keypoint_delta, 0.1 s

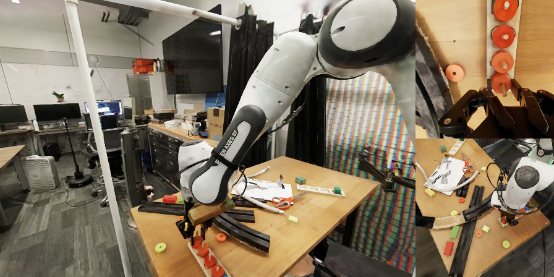R -48 481 515, 1 100 0, -85 1 -53, 35. Camera 518, -1 24 97, 100 3 0

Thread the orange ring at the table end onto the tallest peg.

R500500500474500484525500516
